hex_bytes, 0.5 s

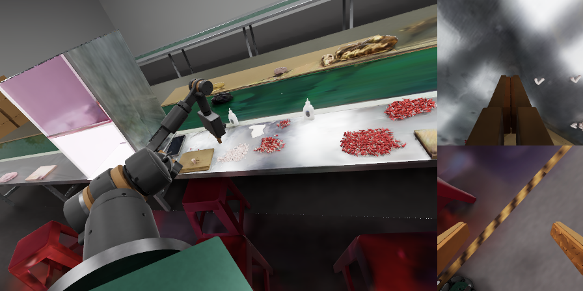R 473 870 -264, 42 88 23, 46 1 -89, 72. L -188 527 782, -1 100 1, 50 1 -86, 0. Base. Head 63 49. Camera 545, -21 56 80, 94 34 0

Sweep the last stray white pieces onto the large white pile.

80080080080080080000380D97F83A8138117C4FFF800800803800800
